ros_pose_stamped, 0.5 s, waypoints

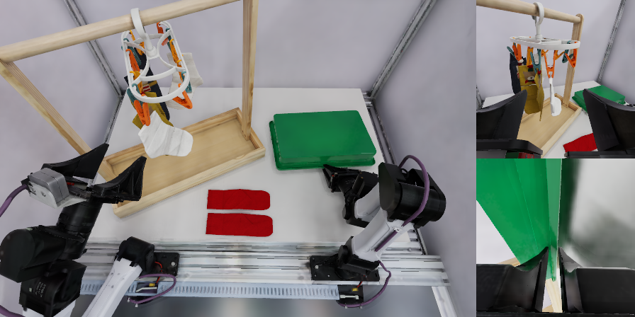R 341 -304 31, 91 7 -42, -41 -4 -91, 15. L 142 253 436, 87 -32 37, -37 -93 8, 87. Camera -121 8 864, 51 2 -86, 2 -100 -1
right_pose: {position: {x: 0.3407, y: -0.3044, z: 0.0310}, orientation: {x: -0.620, y: 0.568, z: -0.367, w: 0.396}}
right_gripper: {position: 0.0146}
left_pose: {position: {x: 0.1418, y: 0.2527, z: 0.4358}, orientation: {x: 0.558, y: -0.072, z: 0.807, w: 0.179}}
left_gripper: {position: 0.0865}

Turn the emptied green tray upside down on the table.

right_pose: {position: {x: 0.3432, y: -0.3043, z: 0.0365}, orientation: {x: -0.614, y: 0.566, z: -0.374, w: 0.405}}
right_gripper: {position: 0.0395}
left_pose: {position: {x: 0.1418, y: 0.2527, z: 0.4357}, orientation: {x: 0.559, y: -0.072, z: 0.807, w: 0.179}}
left_gripper: {position: 0.0870}
